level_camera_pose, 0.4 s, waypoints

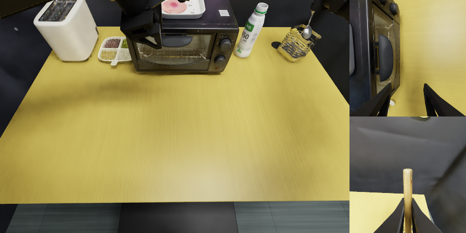R 506 251 648, 10 28 96, 99 -16 -5, 9. L -39 226 352, 34 90 29, -1 31 -95, 47. Base. Camera 462, 1 87 50, 100 -1 0
R626563412510528596599484495009 L490556338534590529499531405047 B500500500

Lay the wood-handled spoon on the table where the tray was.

R626556412508520598599484495000 L490556338534590529499531405049
